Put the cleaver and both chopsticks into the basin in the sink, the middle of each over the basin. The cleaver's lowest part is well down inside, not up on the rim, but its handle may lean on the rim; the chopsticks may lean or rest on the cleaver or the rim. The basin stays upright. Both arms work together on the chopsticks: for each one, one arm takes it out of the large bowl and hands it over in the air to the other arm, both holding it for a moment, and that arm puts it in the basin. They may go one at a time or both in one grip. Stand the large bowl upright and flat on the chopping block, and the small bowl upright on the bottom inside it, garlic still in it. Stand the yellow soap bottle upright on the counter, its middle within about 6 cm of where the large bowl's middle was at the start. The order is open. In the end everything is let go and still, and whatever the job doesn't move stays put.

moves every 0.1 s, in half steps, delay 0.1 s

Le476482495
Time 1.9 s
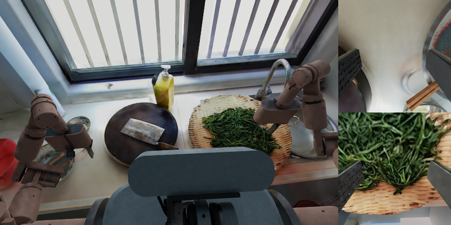C552 R605690373498600502600502505082e638657335 L402695344503600493401503489082e370663314

L495502497e452464490
L490500497e444454488
L487500498e446450487
L487500498e448448488
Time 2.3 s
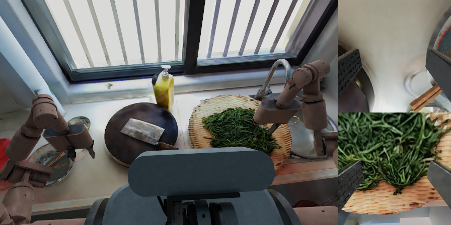C552 R605690373498600502600502505082e638657335 L403696344504600492400503491082e363657313

L489500499e453444488
L491500496e449434486
L493502496e447426485
L495502496e461442488
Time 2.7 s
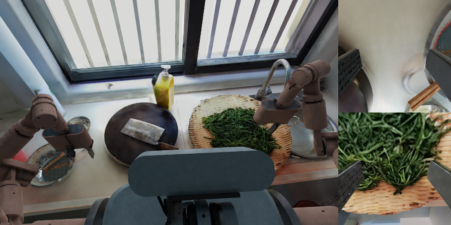C552 R605690373498600502600502505082e638657335 L402695344503600493400502491082e355649311

L496502494
L501504494
L502504496
hold
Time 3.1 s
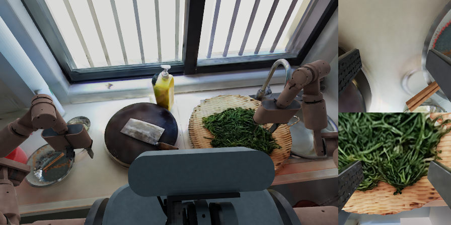C552 R605690373498600502600502505082e638657335 L402696344503600493401502490082e352644310

hold
hold
hold
hold
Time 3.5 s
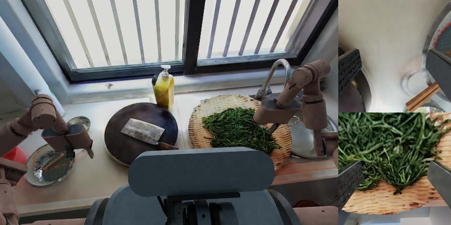C552 R605690373498600502600502505082e638657335 L402696344503600492401502489082e351642310

hold
hold
R488498501502496501483 L497494505500496500463
R475494501504492502483 L494488513500492500463
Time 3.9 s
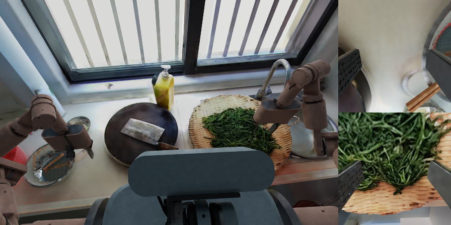C552 R605690373498600502600502505077e637657336 L402696344503600492401502489070e351642310

R446486500508484502493 L490474524499482502486
R421482501512476503500e488478516 L486464533500474504500
R402478501513470506500e483472521 L483462539502462505500
R395474500515466505500 L482464540501450507500
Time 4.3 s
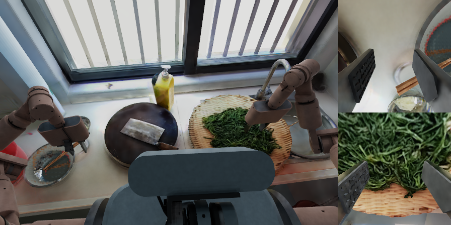C552 R592687374495600508598504518067e633655338 L399690349502600493404500471046e352638313

R385474497517464506500 L483478530499444506500e515492519
R384474496514464507500e455478524 L488490521501440507500e511502510
R383476494513466509500e460472523 L490498515501440507500
R385476493513466509500 L489502513501440507500
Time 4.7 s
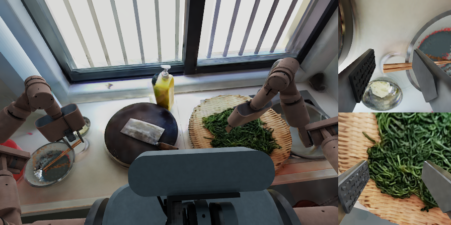C552 R568682373487598517590505543066e624652343 L396686355500600494427496432046e354636316

R385478490513466511500 L489504513501440507500
R385478490513466511500 L489502513503440508500
R385480488513466511500 L488502512504440506500
R385480486514468513500 L488502510504440506500
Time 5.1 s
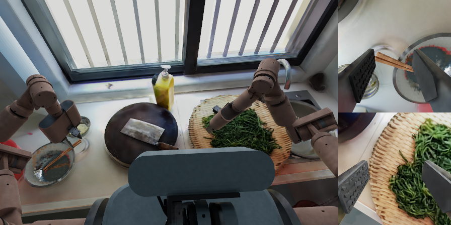C552 R544677371475594521576506565066e613649345 L393687358498600494467494406046e355636317

R385482484513468515500e460492505 L490502511504438506500
R386482482513468515500e461490503 L489502513504440506500
R388482483514468513500 L489504513504440506500
R386482482515470514500 L490504511504440506500
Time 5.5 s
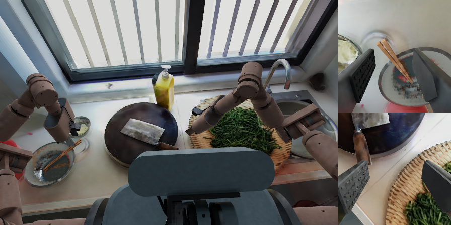C552 R520674368460589522557505582066e604649346 L391687360495600496515496401046e355636317

R397484483514474513500 L491502509502450505500
R410486485513476511500 L492502507503458504500
R438490490509484509500 L495500506503472504500
R461494492506490505500 L496500503501486503500
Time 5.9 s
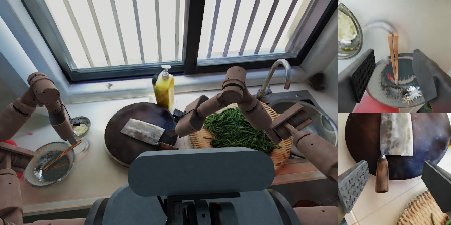C552 R500670365447582522540501592066e595649345 L389687362493600496549500413046e356636318

R484498497 L499500502500492500500
R496500498e505492504
Re507492504
hold
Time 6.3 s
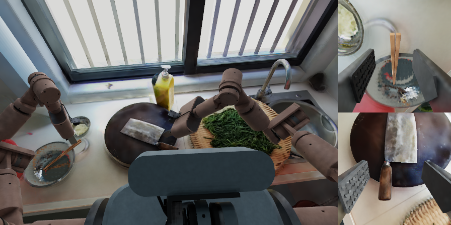C552 R497670365446581522537499593066e594649345 L388687363493600495554500416046e356637318

hold
hold
R502508496498496495511 L498516499
R503516495497492492511 L497530496500502500500
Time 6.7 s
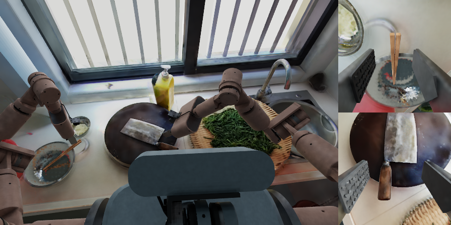C552 R497670365446581522537499593070e594648345 L388688363493600495554500416046e356637318

R505534485497484483500 L492554494
R509552478495474473500 L490572493500502500500
R510554476494470472500 L491558491
R510554476493472474500 L495538493
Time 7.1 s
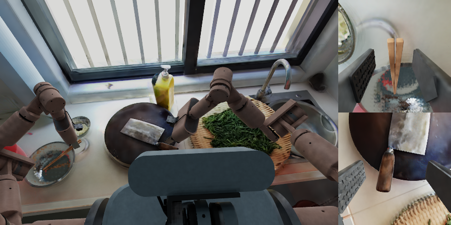C552 R498679362456589512522497598077e591646346 L388699362494600496553500415046e355642314

R506538483493480483500 L497518496
R503522488494488490500 L497504501
R501510494498496495500
hold
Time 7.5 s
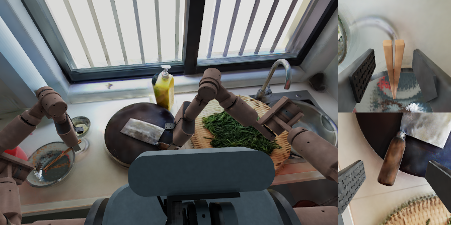C552 R500686358466594503508500600077e587644346 L387702362493600496553500415046e355644313

hold
hold
hold
R495516502 L500500500500500500460
R488530501 L500500500500500500460
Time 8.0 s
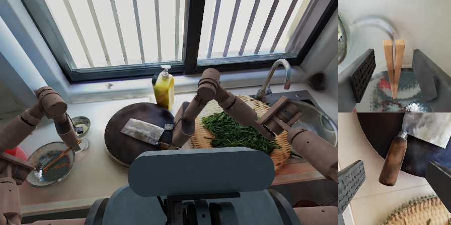C552 R500686358466594503508500600077e587644345 L387702362493600496553500415033e355644313

R480556499 L500500500500500500481
R471578499 L500500500500500500489
R479564498 L500500500500500500489
R486540497 L500500500500500500489
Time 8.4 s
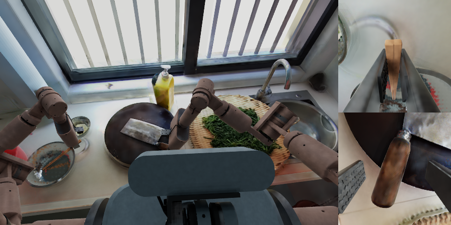C552 R495698358466594503508500600077e585649343 L387702362493600496553500415012e355644313

R492518498
R498506499
hold
hold
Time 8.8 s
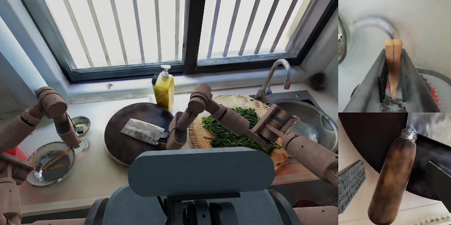C552 R494702358466594503508500600077e584651342 L387702362493600496553500415012e355644313

R500500500500500500460
R500500500500500500460
R500500500500500500460
R500500500500500500460
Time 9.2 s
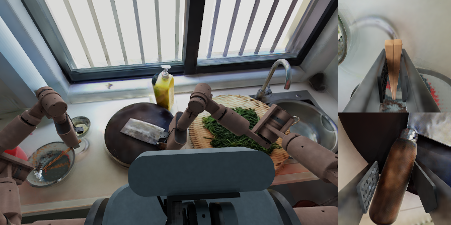C552 R494702359466594503508500600036e584651342 L387702362493600496553500415012e355644313

R500500500500500500470
R500500500500500500470
R500500500500500500470
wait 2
R504486500 L504488502
R507474499 L505474504
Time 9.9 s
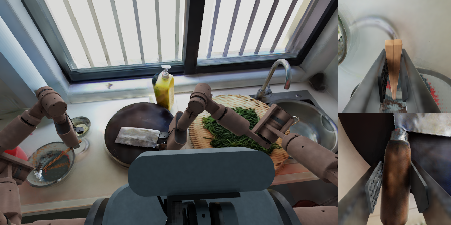C552 R494701358467594503508500600031e585650342 L387702361493600496553500415012e355644313

R522446504500498500490 L508446511
R536422509500496500490 L512420517
R562424528501490498490 L527410522501494498490
R582434542501484498490 L538412523503488495490
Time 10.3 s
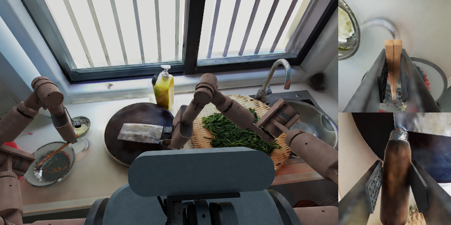C552 R500690359467594501505500600031e588645345 L389690363493600495554499416012e357638318

R600458556501484498490 L556434518504474491490
R610476563502482496490 L569456514504462487490
R619486556498490495490 L577472511502458483490
R624488552498496495490 L581480511500454482490
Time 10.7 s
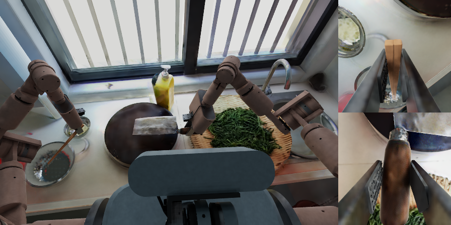C552 R522682370470595497491500600031e602639349 L400678367502600496573496431012e362632324

R630490539498504495490 L584484510498454481490
R633490530498512495490 L582484509496454480490
R630492517500520496490 L582482509494454481490
R626496506500528496490 L582484509492456480490
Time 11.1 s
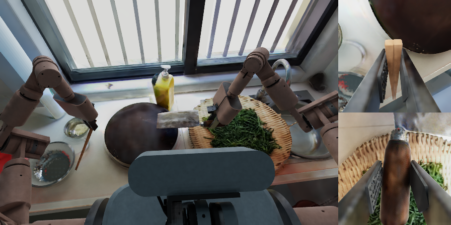C552 R548680377473596497495501600031e621637348 L418674369517599497592484463012e368633328

R623498496500532496490 L583484507492456480490
R620498488500536496490 L583486507489456481490
R618498487500538496490 L584488506487456480490
R620500488499538497490e588510452 L584486506486456480490
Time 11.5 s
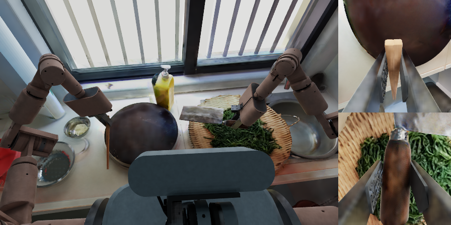C552 R573679375477597503520502598031e641638341 L435670371531595499595469500012e373635331

R620500488501538498490e589506446 L585488504486458480490
R619500485501538498490 L586490502483458480490
R616500486499540497490 L584492501480460481490
R614502487496542498490 L586490502479460479490
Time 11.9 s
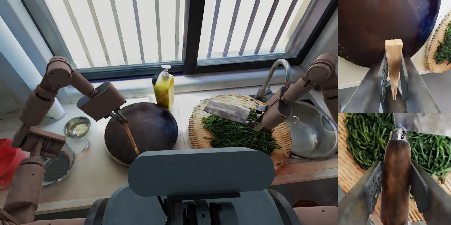C552 R597679372480597509547501588031e659638330 L453668372545589500583458536012e379638332

R612502486496544498490 L587492500479460479490
R609502487496546498490 L585494499477462480490
R608504489495548497490 L586494498474464480490
R604504489493550496490 L588494499474464480490
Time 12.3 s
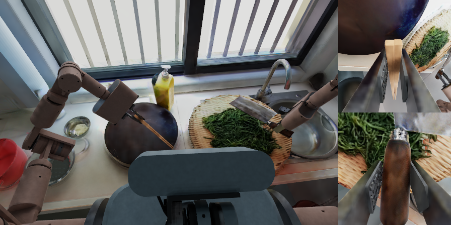C552 R620679370484598513573503568031e673635317 L471666372558581502560456567012e385643333

R599504489493550496490 L589496497472466480490
R597506490492552498490e537470447 L587496496472466480490
R594506490493554496490 L587496496470466479490
R591506491493556496490 L589498497469468478490
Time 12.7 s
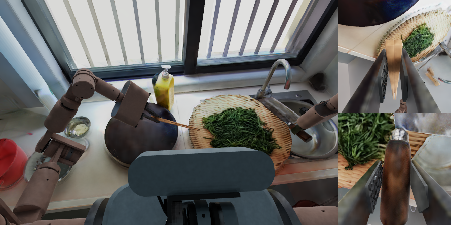C552 R640681368491599512594504534032e681629306 L489665372569572503531466589012e393649333

R588506492493556496490 L589498497468470480490
R587506491494556495490 L588496494468472480490
R575506492495548496490 L576496495469476481490
R565504494497540496490 L567498495472480484490
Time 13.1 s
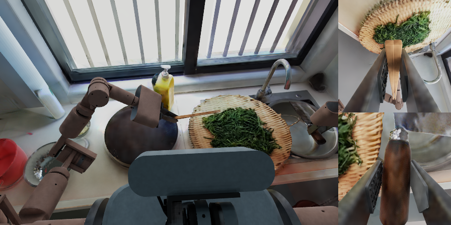C552 R658682366498600509600502493032e685626300 L507664372579561504505487599012e401656331

R546502496497528496490 L546500496483486489490
R528502498499516497490 L529500496490494493490
R512500499500508500490 L513500500495496497490
L504500500
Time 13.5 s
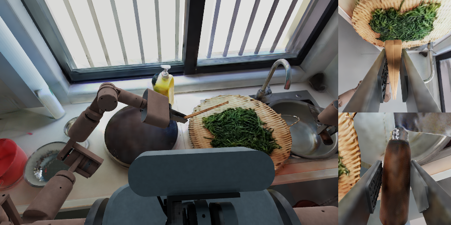C552 R667683365502600508597500475032e686624298 L516664371583556504496499600012e407660330

hold
hold
hold
R499510502499498497490
R501522503
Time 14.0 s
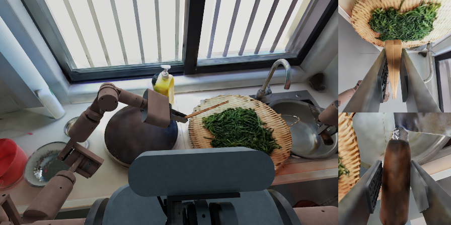C552 R667683365502600508597500474032e686625298 L516664372583556505495499600012e407660330

R504546502495494496490
R504568500491488491490
R502580501489486490490
R501584503488486492490
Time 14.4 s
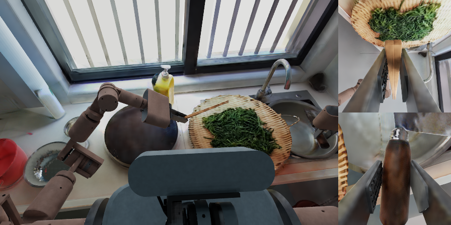C552 R668693366507600504598494481032e685629299 L516664372583556505495499600012e407660330

R503574504491480491490
R504560506492474489490
R505542507493470488490
R505530509495470488490
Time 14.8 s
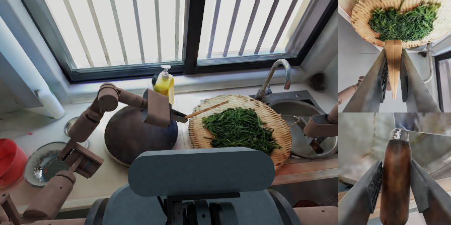C552 R669707367514599499599486499032e682635303 L516664372583556505495499600012e407660330

R503528508495474491490
R504528506497478492490
R503526504498488495490
R500524500
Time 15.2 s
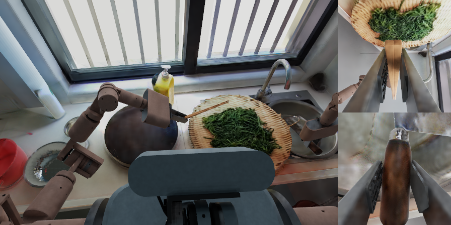C552 R670713368521598500596479517032e680638305 L516664372583556505495499600012e407660330

R500514500
R500504500
hold
hold
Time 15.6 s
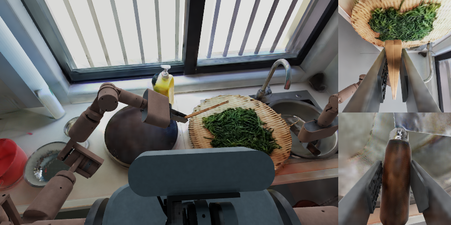C552 R670716369521598499596479518032e679639305 L516664372583556505495499600012e407660330

hold
R500500500500500500524
R500500500500500500524
R500500500500500500514
hold
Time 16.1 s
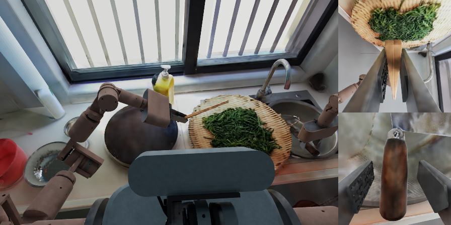C552 R670716369521598500596479518054e679639305 L516664372583556505495499600012e407660330

hold
hold
R497488501
R494474499
R487442500
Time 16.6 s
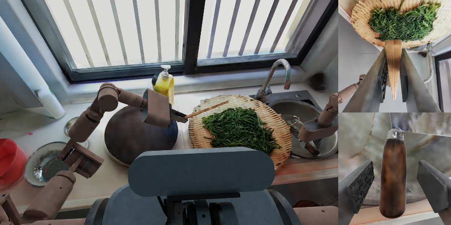C552 R670714369522598500596479518054e679639305 L516664372583556505495499600012e407660330

R479416501
R462400506502492505500
R447394508503486508500
R429410514503480513500
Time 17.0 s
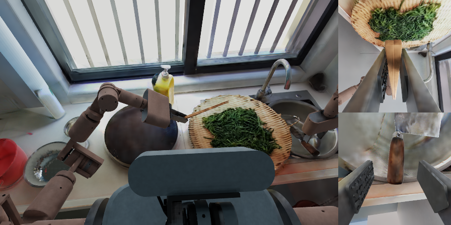C552 R664696369520598500596481521054e678634309 L516664372583556505495499600012e407660330

R415426514503472517500
R404444513506468519500
R401458516508466520500
R400462513509464518500
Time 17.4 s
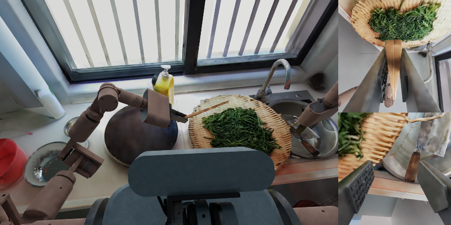C552 R646682371507600506591491540054e675631315 L516664372583556505495499600012e407660330

R398462512509464518500
R396462511508464515500
R394462508507464512500
R392460507507464508500
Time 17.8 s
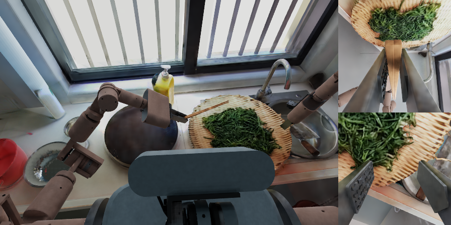C552 R624674373492599512578499563054e670631322 L516664372583556505495499600012e407660330

R392460507506466505500
R388458505505466504500
R386458502505466503500
R386456500504466500500
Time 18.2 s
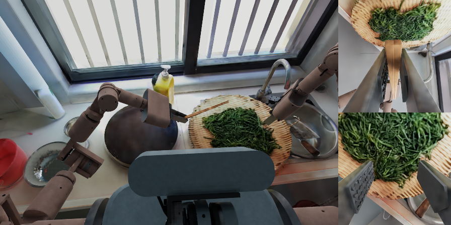C552 R602666375486598513560498580054e657629334 L516664372583556505495499600012e407660330

R386456500501468498500
R385456497499468497500
R385456495498468495500
R386456495498470495500
